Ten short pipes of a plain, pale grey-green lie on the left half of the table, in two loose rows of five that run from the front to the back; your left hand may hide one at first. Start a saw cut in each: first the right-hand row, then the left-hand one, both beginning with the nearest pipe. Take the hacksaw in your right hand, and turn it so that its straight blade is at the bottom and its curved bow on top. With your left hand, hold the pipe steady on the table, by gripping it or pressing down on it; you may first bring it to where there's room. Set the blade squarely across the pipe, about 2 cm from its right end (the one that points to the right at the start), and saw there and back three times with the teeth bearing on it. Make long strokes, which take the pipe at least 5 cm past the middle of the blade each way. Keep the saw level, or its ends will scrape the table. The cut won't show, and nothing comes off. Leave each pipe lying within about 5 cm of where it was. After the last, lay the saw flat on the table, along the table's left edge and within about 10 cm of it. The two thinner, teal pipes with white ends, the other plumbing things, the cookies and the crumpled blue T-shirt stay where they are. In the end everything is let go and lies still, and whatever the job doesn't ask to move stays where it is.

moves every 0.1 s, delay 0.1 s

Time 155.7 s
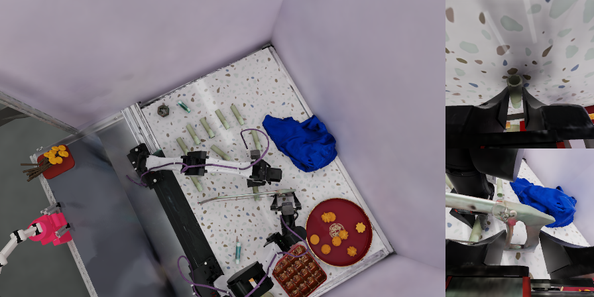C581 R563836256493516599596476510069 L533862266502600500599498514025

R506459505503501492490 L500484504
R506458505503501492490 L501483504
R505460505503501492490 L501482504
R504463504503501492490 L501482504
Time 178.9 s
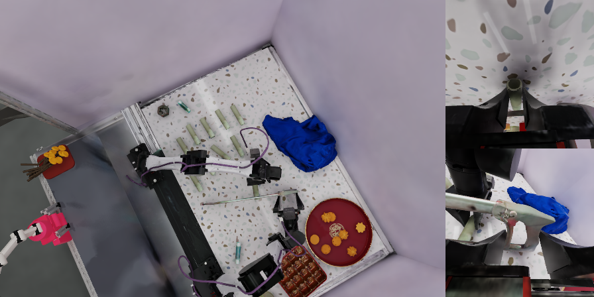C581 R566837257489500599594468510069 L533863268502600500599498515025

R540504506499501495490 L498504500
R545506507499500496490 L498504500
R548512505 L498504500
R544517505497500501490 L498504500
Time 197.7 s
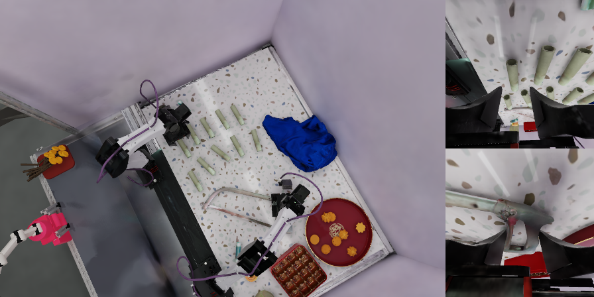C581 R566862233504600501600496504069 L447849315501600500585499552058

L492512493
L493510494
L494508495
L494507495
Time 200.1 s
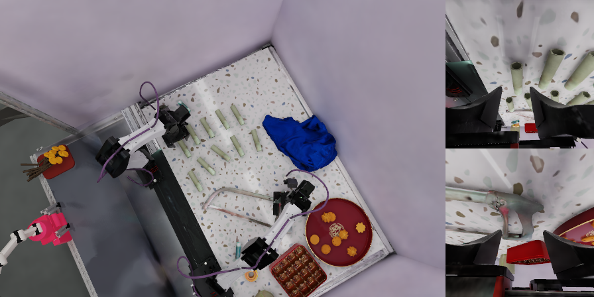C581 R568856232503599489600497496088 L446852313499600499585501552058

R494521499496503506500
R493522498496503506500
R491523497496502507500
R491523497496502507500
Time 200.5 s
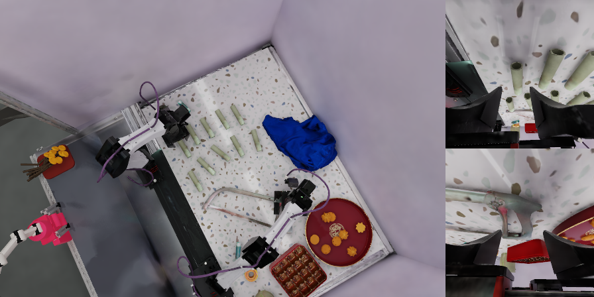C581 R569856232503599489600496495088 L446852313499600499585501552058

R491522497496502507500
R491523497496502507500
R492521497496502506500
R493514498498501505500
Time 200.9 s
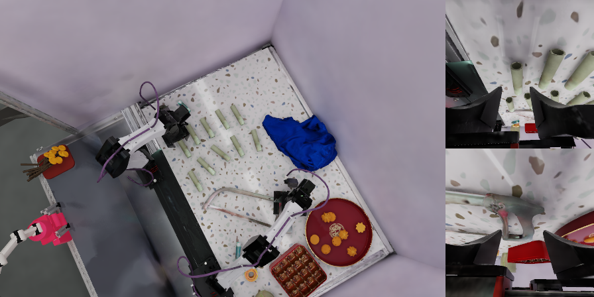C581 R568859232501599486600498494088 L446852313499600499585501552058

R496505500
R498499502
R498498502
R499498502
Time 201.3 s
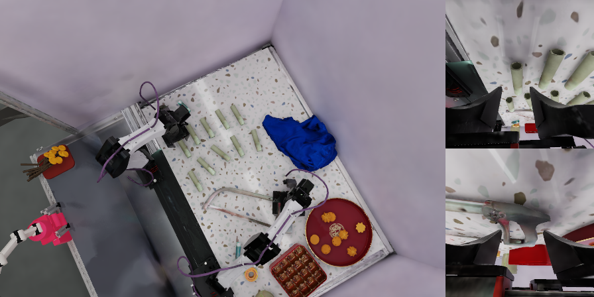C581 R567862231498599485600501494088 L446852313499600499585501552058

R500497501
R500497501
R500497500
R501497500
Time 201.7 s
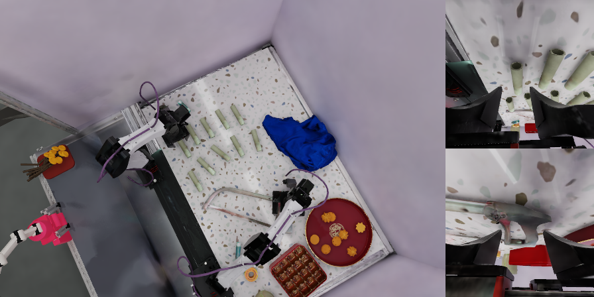C581 R567862232497599485600502493088 L446852313499600499585501552058

R501497500
R501498501
R501498500
R501498500
R501498500
R501498500
R501498501
R500498501
R500498501
R501498500
R498500501
R496501503501501499500
R496503502
R495505501
R496508502
R497510503
R498510503
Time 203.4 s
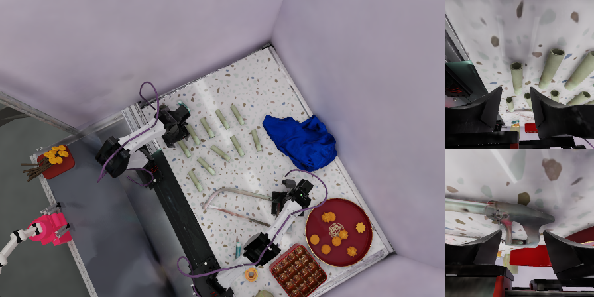C581 R566863231497599484600502493088 L446852313499600499585501552058

R499510504
R499512503
R498514503
R498516503
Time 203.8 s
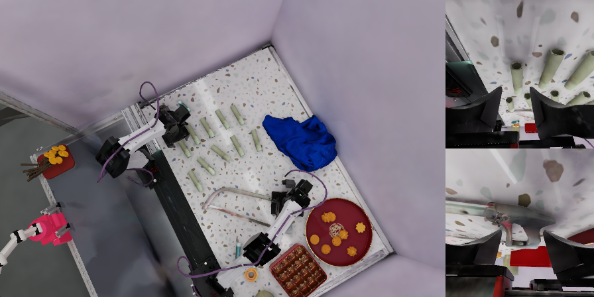C581 R566863231497599485600502493088 L446852313499600499585501552058

R497518502499500500500
R497518502
R500500500500500500500
hold
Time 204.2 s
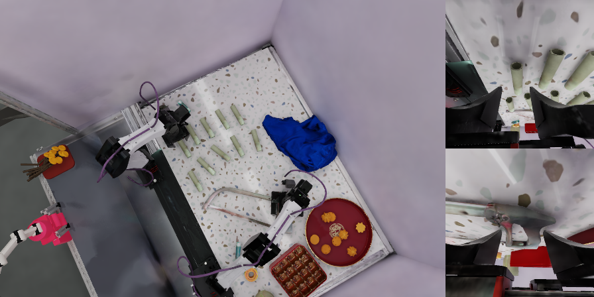C581 R566863231498599485600501493088 L446852313499600499585501552058

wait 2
R500502500500500500460 L504506502501499499500
R500502500500500500460 L507512504502497497500
R500502500500500500460 L507517504502497498500
R499502500500500500460 L507520504502498498500
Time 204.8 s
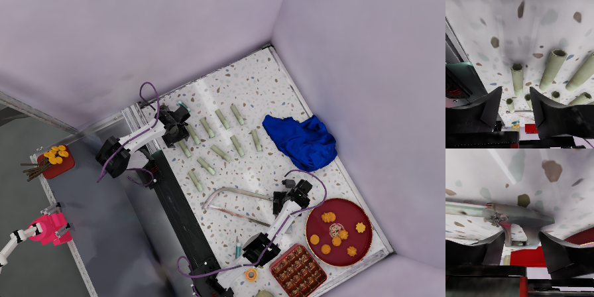C581 R566863231498599485600500493071 L445854313499600499585501552058

R498495500502500501460 L507519504502498498500
R496489500503500501460 L505518503
R495478501505500502490 L504515502500498500500
R493468502508500502490 L504512502
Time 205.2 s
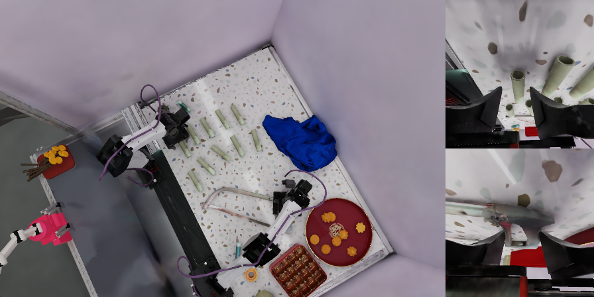C581 R566863231499599486600500493071 L445859313500600500585500552058

R495459506511499501490 L504509502
R495451508513498500490 L503506501
R497451510518496499490 L504504502
R498455512521495499490 L504503502
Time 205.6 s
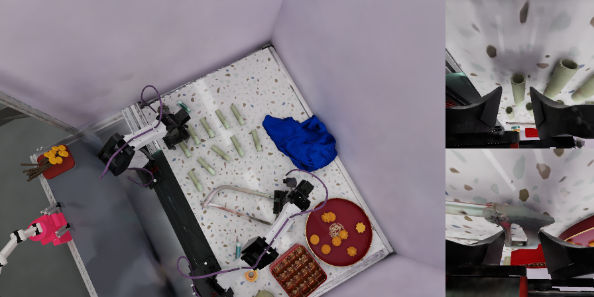C581 R566856234500600494600499493071 L445861313500600499585501552058

R497460510524493499490 L503503502
R498464511526493499490 L503503501
R498466512528492499490 L503503501
R499465516529492499490 L502502500
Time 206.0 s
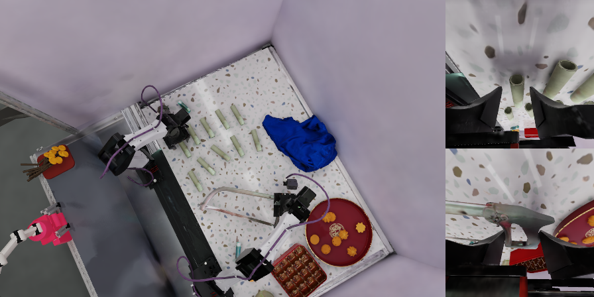C581 R565847234501599512600499498071 L445861313500600500585500553058

R500464519530492498490
R500464521531491498490
R499463522532491498490
R499462522533491498490
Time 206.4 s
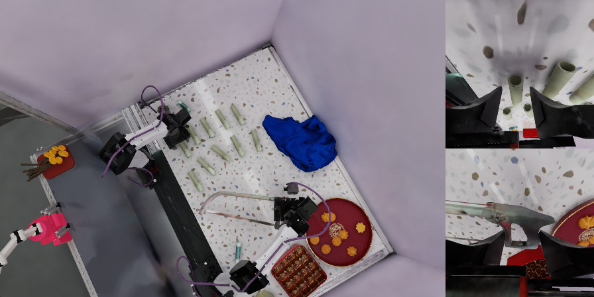C581 R564840235501595532600498503071 L446862313500600500584500554058

R500461524533491497490
R500460526534491497490
R501459529535491497490
R502458531536491496490
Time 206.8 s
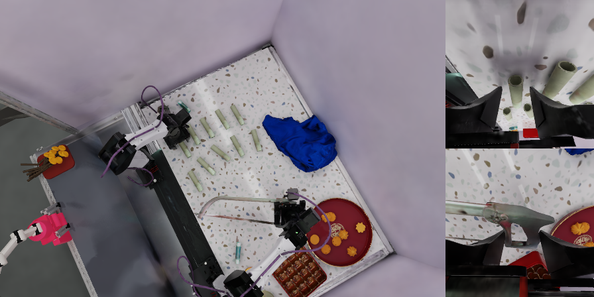C581 R563834237499586551600496508071 L446862313500600500584500554058

R503457532536491496490
R503456534537490495490
R504454535538490495490
R504453536538489495490
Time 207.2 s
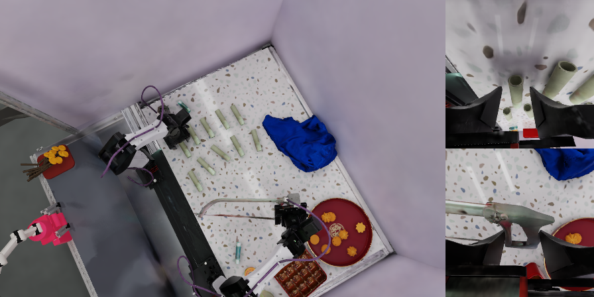C581 R563830240498573569599492511071 L446862313500600499584500554058

R504451536538489494490
R504449536539490494490
R503448536539490494490
R502447535538489494490
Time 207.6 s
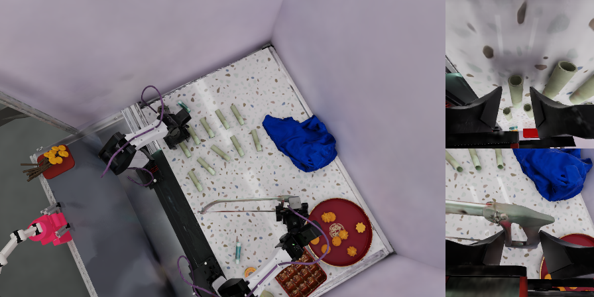C581 R565827246496555583598487513071 L446862313500600499584500554058

R502448529532490494490
R501450526531490494490
R500454523529490495490
R499461518525491496490
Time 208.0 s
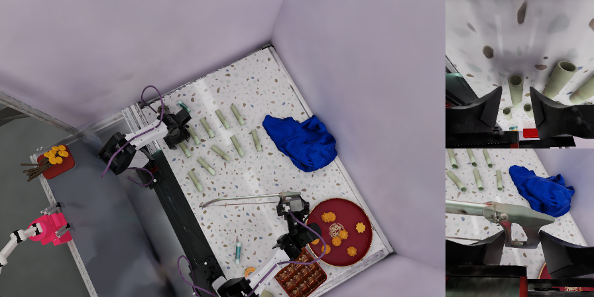C581 R565822253494536593597482513071 L446862313500600499584500554058

R499465517522491497490
R500470516521491497490
R499479513517492498490
R499488510513493500490
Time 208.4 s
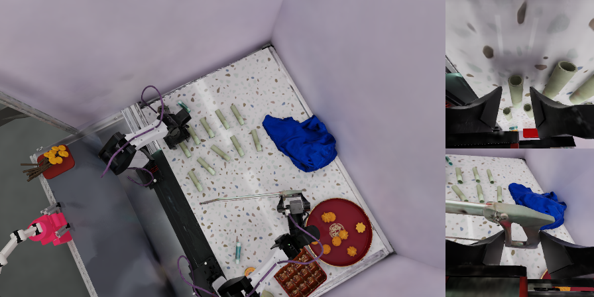C581 R565818256492522597597478513071 L446862313500600499584500554058

R499493507509494501490
R500490506508495500490
R500489505508495499490
R499488504507495499490
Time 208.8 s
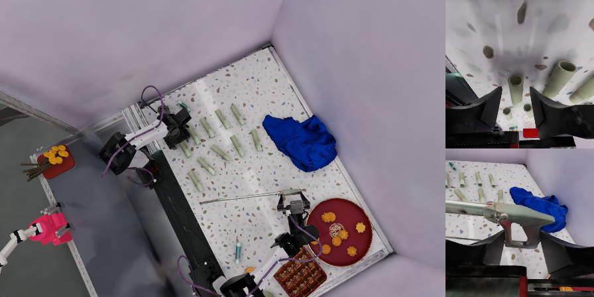C581 R565819257490519598597479514071 L446862313500600499584500554058

R499489503507496499490
R500489503506496499490
R500489503506496499490
R501489503506497499490
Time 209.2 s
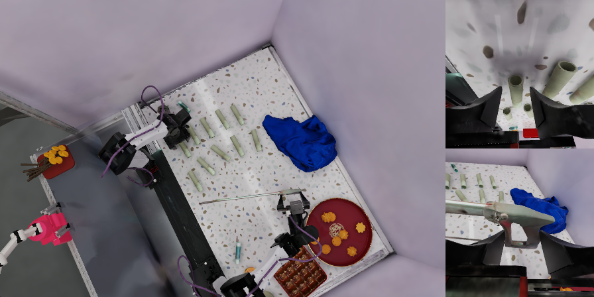C581 R565818258488517598597480515071 L446862313500600499584500554058

R502489503505498498490
R503490502504499497490
R503492502503500497490
R503495501502500497490
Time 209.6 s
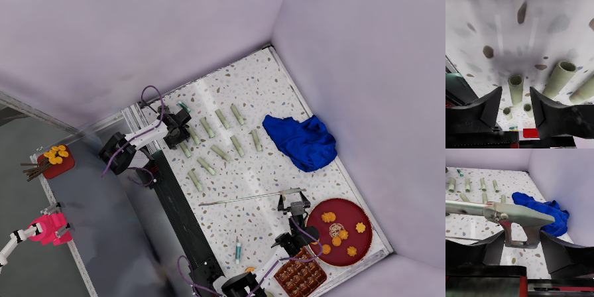C581 R564817258485513598596480517071 L446862313500600499584501554058

R503497501
R503500500
R503501500
R502501500
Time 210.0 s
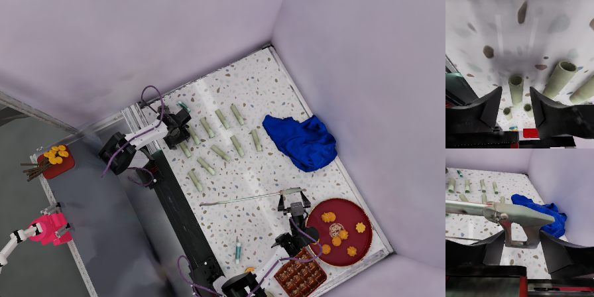C581 R565816258485512598596478517071 L446862313500600499584501554058

hold
hold
hold
L500500501500500500460
L501500501500500500460
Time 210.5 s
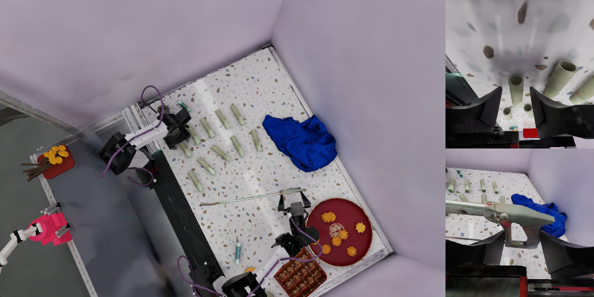C581 R565816258485512598596478517071 L446862313500600499584501554053

L501500501500500500460
L501500501500500500475
L501500501500500500476
L501500501500500500476
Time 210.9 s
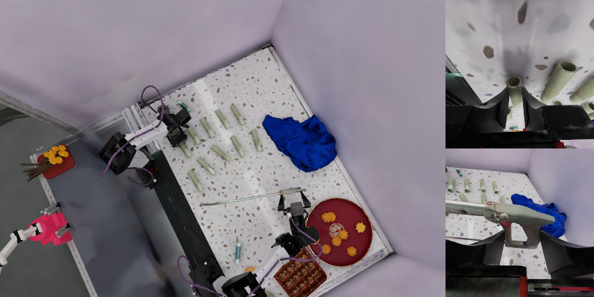C581 R565816258485512598596477517071 L446862313500600499584501554026

L497492497498500502490
L493483493496500504490
L496471493497499503490
L503459498
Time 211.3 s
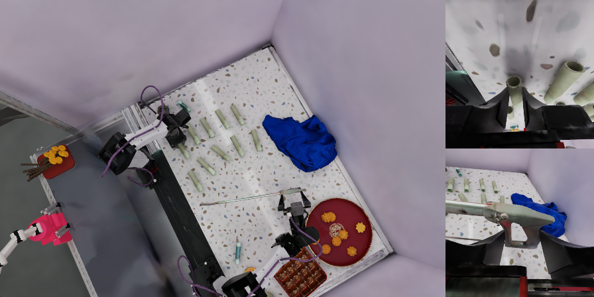C581 R565816258486512598596478517071 L444860311496600496584505554026

R500498501 L518458499502499497490
R500498501 L529463498503499496490
R500498501 L537476491502500495490
L541485488502500495490
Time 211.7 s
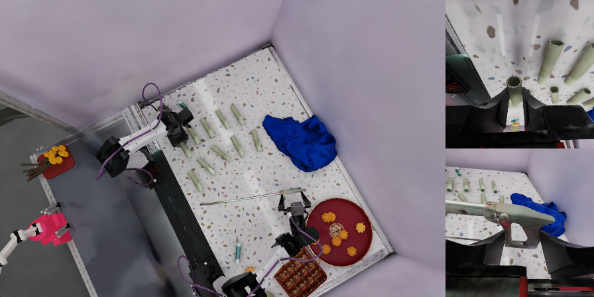C581 R565816258486513598596478517071 L449850311499600499586501551026

L542492487501500496490
L544494486501501496490
L547493488501501495490
L549492488502501493490
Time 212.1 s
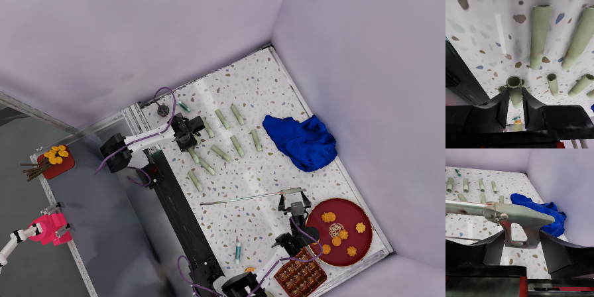C581 R565816258486512598596477517071 L459848305500600500589500545026

L550492489502501493490
L550492488502501493490
L551493488502501493490
L551493487502501493490
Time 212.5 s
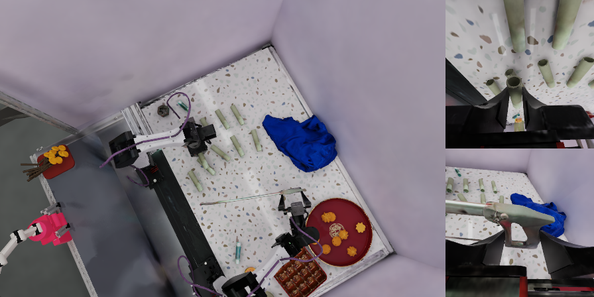C581 R565816258486512598596477517071 L471847299502600500592498540026

L550493487502502493490
L549493487502502493490
L549493488502502494490
L549493487502502494490
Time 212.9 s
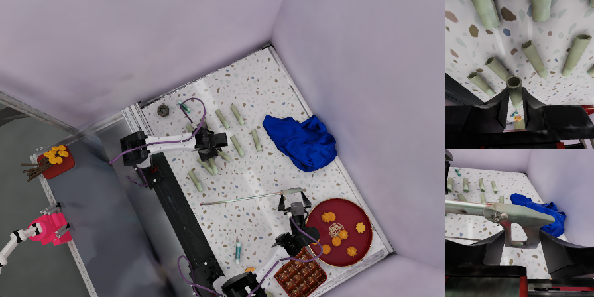C581 R565816258486512598596477517071 L483846294505600501594495534026

L549493487502503494490
L547493486502503494490
L546494485502503495490
L546494485502503495490
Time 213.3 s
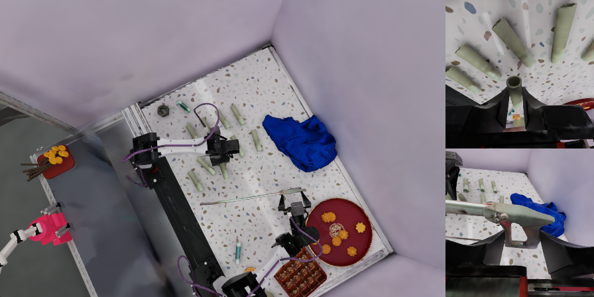C581 R565816258486512598596477517071 L496845288509600502596491528026

L544494485501503496490
L542495485501503496490
L541494485501503497490
L541495484501503497490
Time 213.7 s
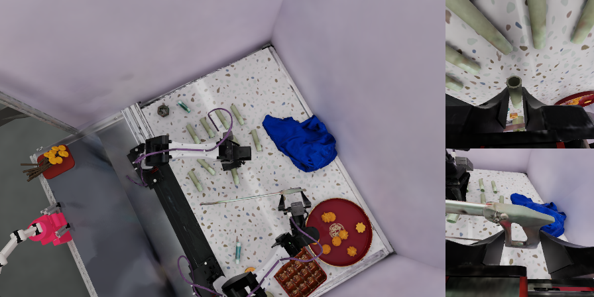C581 R565816258486512598596477517071 L509845283512599502597488522026

L542495483502503497490
L541497483502503497490
L537502482501503499490
L534507481501503500490
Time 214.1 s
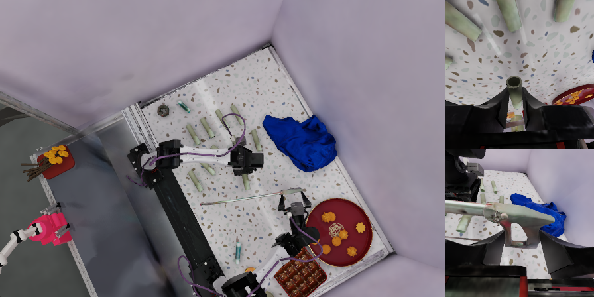C581 R565816258486512598596477517071 L521844277515599502597485517026

L525516481500501504490
L519523481499499508490
R501505500501500498490 L514527484499498508490
R502510501503500497490 L511528487498498507490
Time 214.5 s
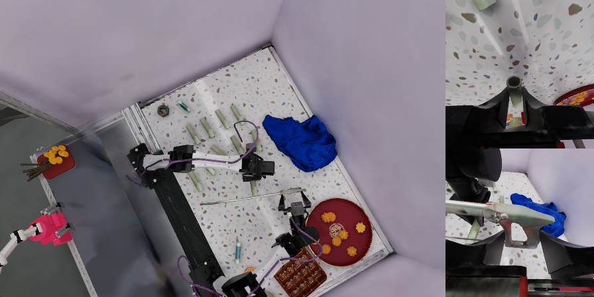C581 R565816258486512598596477517071 L530849271512599502598488513026

R502521501503500497490 L506525490498498506490
R501533500 L506520491498498504490
R498534498 L507511493498498502490
R496534497499500503490 L506509493498498501490
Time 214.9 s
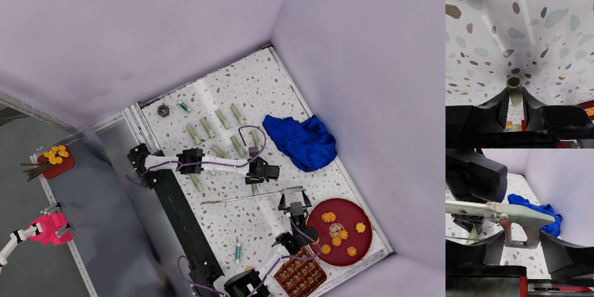C581 R567819259486510599595473516071 L531858269504600503599496513025

R496528496 L505507493497498501490
R496524496 L505507494497498501490
R496525496500500503490 L505507494497499501490
R495525495499500504490 L505506494
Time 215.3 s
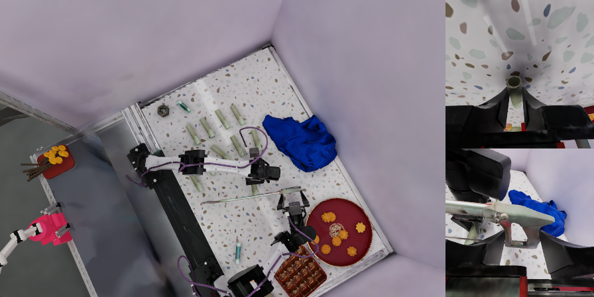C581 R567825259487510599595473516071 L532861268502600503599497513025

R495523495499500504490 L504505495
R494521495499500504490 L503506495
R494520495499500504490 L503505495
R494521494498500504490 L503505495
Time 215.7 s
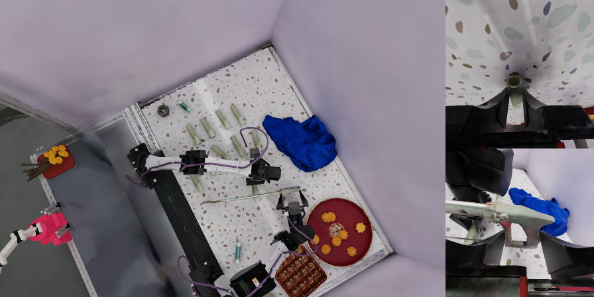C581 R567828259487509599595473516071 L532862268502600502599498513025

R494522494498500505490 L503505495
R494520494498500505490 L503505495
R494517494498500504490 L503505495
R494515494498500504490 L503505496
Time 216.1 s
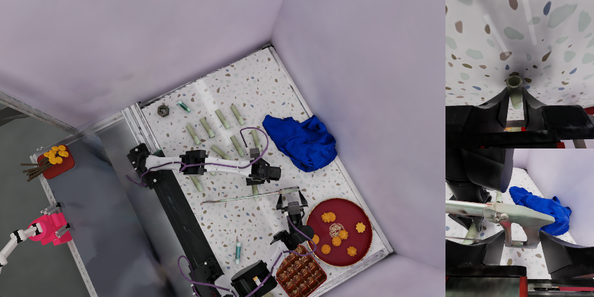C581 R567831259487510599595474516071 L532862268502600502599498513025

R494513494498500504490 L502504497
R494513494498500503490 L502503497
R494513494498500503490 L502503497
R495511495498500503490 L502503497
